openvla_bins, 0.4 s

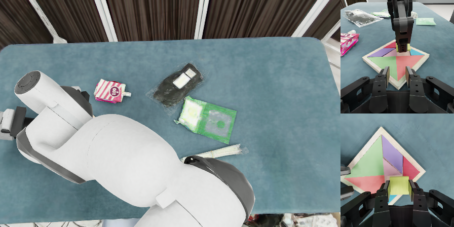R -271 75 827, 17 45 88, 99 -12 -12, 31. L -367 70 843, 90 16 41, 0 93 -37, 29. Camera 833, 0 -37 -93

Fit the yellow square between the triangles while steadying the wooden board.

128 127 128 128 129 128 0 128 128 128 128 128 128 88
